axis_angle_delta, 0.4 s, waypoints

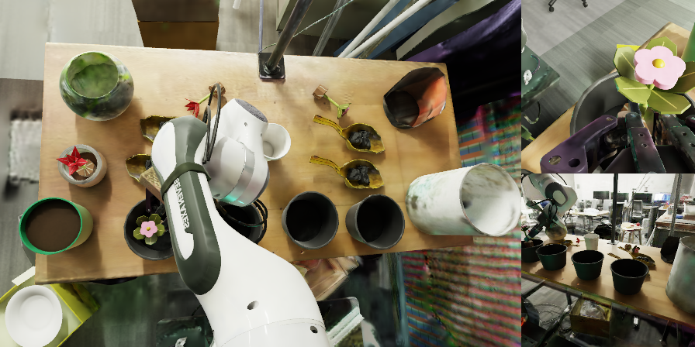R 441 290 117, -57 51 -64, 69 73 -3, 8. Camera 444 211 842, 16 -21 -97, -2 -98 21

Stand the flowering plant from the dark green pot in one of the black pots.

position: -1.4 1.2 -3.0; rotation: 0.62 -0.79 0.03 2.3; gripper: 0.0
